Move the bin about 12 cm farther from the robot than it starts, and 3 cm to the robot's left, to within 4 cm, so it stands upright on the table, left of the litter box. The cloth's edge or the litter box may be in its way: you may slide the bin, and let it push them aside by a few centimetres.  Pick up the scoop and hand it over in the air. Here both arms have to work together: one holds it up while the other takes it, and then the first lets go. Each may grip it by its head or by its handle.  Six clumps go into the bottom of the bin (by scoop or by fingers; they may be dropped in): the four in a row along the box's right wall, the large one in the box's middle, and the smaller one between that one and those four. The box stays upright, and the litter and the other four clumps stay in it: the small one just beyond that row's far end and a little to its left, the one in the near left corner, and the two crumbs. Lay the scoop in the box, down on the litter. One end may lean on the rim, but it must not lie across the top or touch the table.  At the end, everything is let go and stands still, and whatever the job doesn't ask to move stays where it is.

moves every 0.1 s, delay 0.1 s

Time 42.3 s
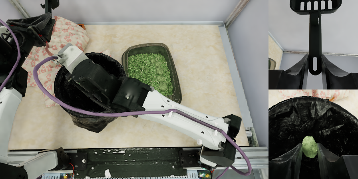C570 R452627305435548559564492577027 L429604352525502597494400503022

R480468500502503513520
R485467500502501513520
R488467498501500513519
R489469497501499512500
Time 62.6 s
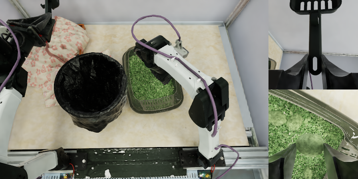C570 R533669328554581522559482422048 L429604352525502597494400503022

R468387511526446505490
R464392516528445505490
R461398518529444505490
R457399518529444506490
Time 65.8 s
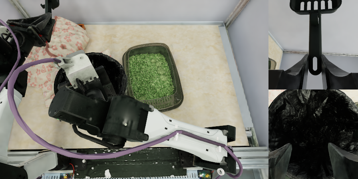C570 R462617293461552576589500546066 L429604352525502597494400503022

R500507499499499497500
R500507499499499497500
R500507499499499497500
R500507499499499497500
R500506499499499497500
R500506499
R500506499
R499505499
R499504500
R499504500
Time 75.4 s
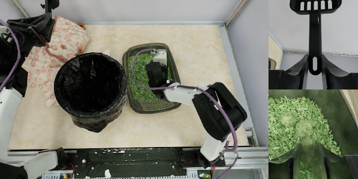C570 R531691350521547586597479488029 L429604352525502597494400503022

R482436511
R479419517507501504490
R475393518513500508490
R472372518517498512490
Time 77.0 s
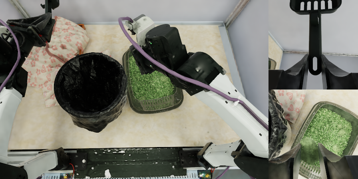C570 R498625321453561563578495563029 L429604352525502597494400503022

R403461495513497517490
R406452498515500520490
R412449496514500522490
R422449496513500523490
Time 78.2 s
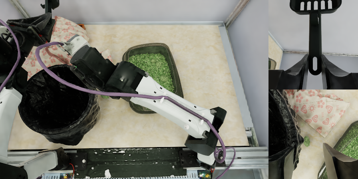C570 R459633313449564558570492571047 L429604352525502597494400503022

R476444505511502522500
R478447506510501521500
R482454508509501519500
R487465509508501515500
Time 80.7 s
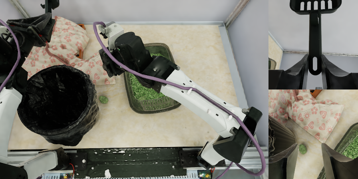C570 R472638323433552554570519569042 L429604352525502597494400503022

R479557485500493515500
R480545489502495515500
R475532492504497514500
R471531492503497512500
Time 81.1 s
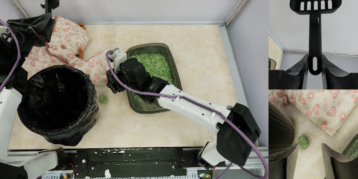C570 R471661318428550548565526571042 L429604352525502597494400503022

R469535490502497509500
R471538488501498507500
R477529490500499506500
R481519493500499506500
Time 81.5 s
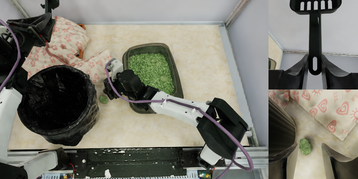C570 R465676314424546546561528574042 L429604352525502597494400503022

R487507497501500506500
R490501498501500505500
R492501497500500504500
R493503496
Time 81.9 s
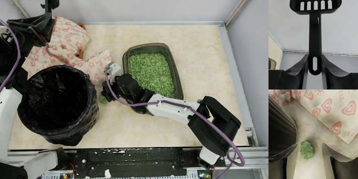C570 R463676314422543546560529574042 L429604352525502597494400503022

R494505495
R495507494
R496507495
R497506496
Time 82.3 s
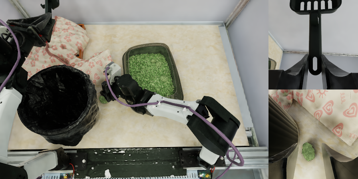C570 R462676314422541546560530574042 L429604352525502597494400503022

R499502499
hold
hold
hold
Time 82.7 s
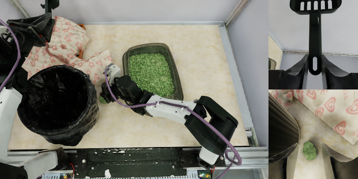C570 R461677313422542546560531574042 L429604352525502597494400503022

hold
R496506498500497498500
R492513496500493496500
R489525492500492495500
R487531490501491495500
R486527489502492498500
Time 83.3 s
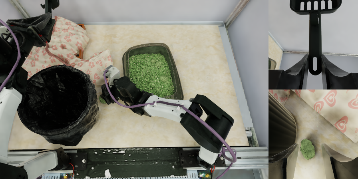C570 R461684312423546543560530574042 L429604352525502597494400503022

R486520491503494501500
R489512495504496502500
R493510496503497502500
R497508497503497501500
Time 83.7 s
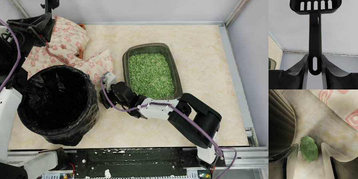C570 R458691309421547540557529577042 L429604352525502597494400503022

R499507497
R501508497501498498500
R501508496500498497500
R501508496500498497500
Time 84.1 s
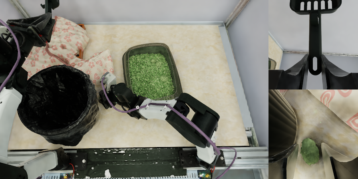C570 R457691309420544541556529578042 L429604352525502597494400503022

R501508496500498497500
R501508496500498497500
R502507497499498497500
R502507497499499498500
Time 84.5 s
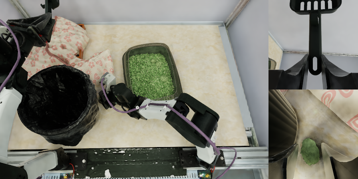C570 R457691309420544541555528578042 L429604352525502597494400503022

R502507497
R502507497
R502507497
R503507497498499498500
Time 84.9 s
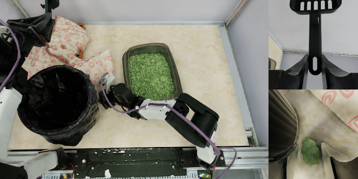C570 R457691309420543541555528579042 L429604352525502597494400503022

R503507497498499498460
R503506497498499498460
R502505498498500498470
R502505498498500498470
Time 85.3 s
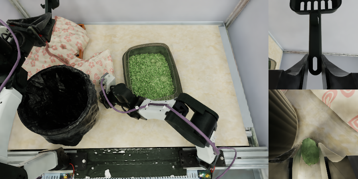C570 R457692309420544540555528579031 L429604352525502597494400503022

R502505498498500498470
R503505498
R502504498
R502504498
R502504498
R502503498
R502503498
R502503498
R502503498
R502503499
R502503499
R502503499
R502503499
R502503498
R502495503
R502488507
R502471516
R502454525
R507433530
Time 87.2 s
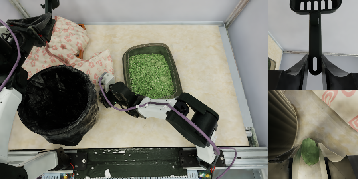C570 R457692309421549537555529579031 L429604352525502597494400503022

R509413533506502504490
R514385534513503508490
R513361534518503512490
R511347530522503513490
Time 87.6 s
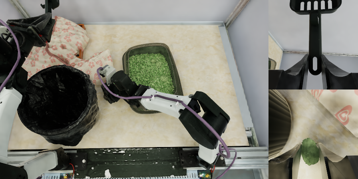C570 R465680312428561533558529576031 L429604352525502597494400503022

R510345526523504513490
R506351519524505511490
R506359514523506508490
R501365508524507506490
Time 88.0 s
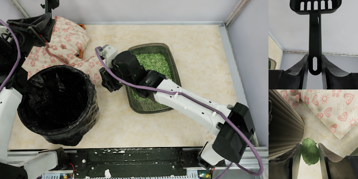C570 R467650315425554538557524578031 L429604352525502597494400503022

R497366501524507506490
R482392488524507506490
R470422481522508506490
R458463477519509505490
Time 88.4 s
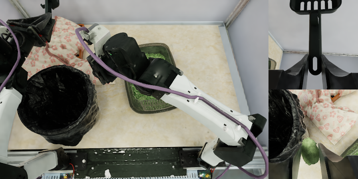C570 R464620310425548546558513581031 L429604352525502597494400503022

R451485479516510505490
R453483486516511508490
R455471492517512513490
R464463499515511516490
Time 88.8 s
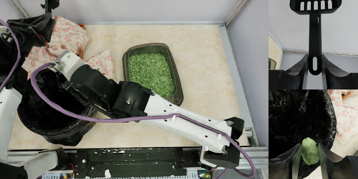C570 R450628295430553548557500582031 L429604352525502597494400503022

R470454506513511519490
R479441515512510522490
R485435520511510524490
R488436520510509524490
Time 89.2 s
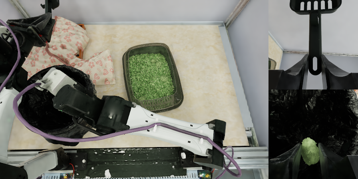C570 R445634290434554552558493581031 L429604352525502597494400503022

R488439518509508523490
R487439517509507523490
R487439516509507523490
R487442515508506523490
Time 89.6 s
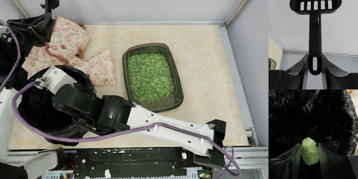C570 R445632292434552554560492580031 L429604352525502597494400503022

R488449512507505520490
R490459509506503517490
R492464506505502514490
R493471504504501512490
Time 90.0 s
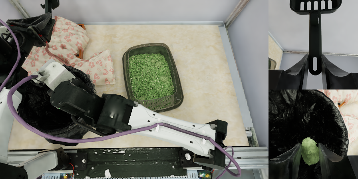C570 R443625294432544559564495577031 L429604352525502597494400503022

R495478502502500509490
R496486501501499506490
R496494500501499503490
R497500500
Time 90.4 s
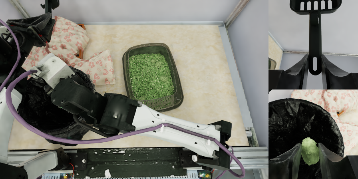C570 R442618295429536561565498576031 L429604352525502597494400503022

R498503500
R499505499
R500506499
R500506499
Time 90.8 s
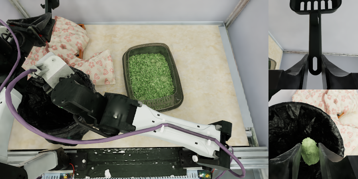C570 R441617295429534561565499576031 L429604352525502597494400503022

R500506499
R500506499
R500505499
R500505500
R500505500
R500505500499500498526
R501505500499500498526
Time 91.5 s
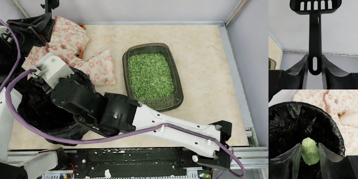C570 R441617295428534561565500576031 L429604352525502597494400503022

R501505500499500498524
R500505500
R500504500
R500503501
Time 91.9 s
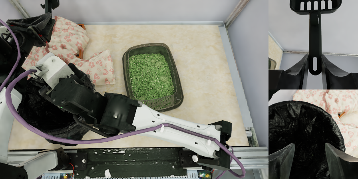C570 R441618295429535560564499577055 L429604352525502597494400503022

R500502501
R506502508497505500500
R513502515494510500500
R525504527489519500500
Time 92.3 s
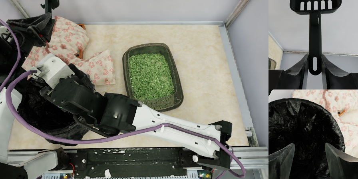C570 R442619295429537560565499576055 L429604352525502597494400503022

R535507538485527499500
R534512537485527498500
R530517529486523496500
R520521514490515495500
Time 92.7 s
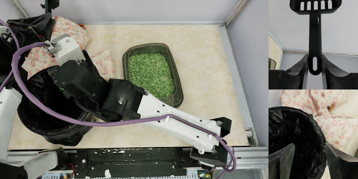C570 R449615305441542569578508562055 L429604352525502597494400503022

R512518505494509496500
R506514501497506497500
R504510502498504498500
R503509502499504498500
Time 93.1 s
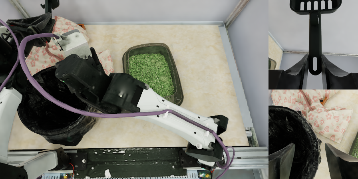C570 R452618307447548570583510555055 L429604352525502597494400503022

R502508502499504498500
R501507502500503499500
R500506502
R499504501
